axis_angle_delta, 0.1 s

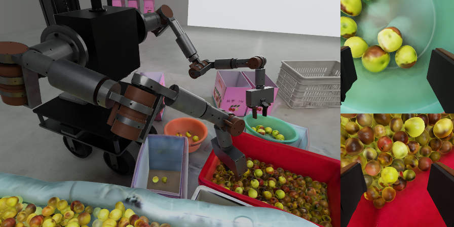R 732 -119 291, 29 13 -95, 75 -65 14, 55. L 785 323 307, 23 -24 -94, -71 -70 1, 56. Base. Camera 742 -724 952, -35 75 -56, 90 43 0

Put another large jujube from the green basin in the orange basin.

right position: 0.3 0.2 -0.8; rotation: 0.49 -0.66 0.57 0.6; gripper: 5.5
left position: 0.7 -0.2 -0.5; rotation: -0.33 -0.04 0.94 1.4; gripper: 5.4
base: 0.0 0.0 0.0
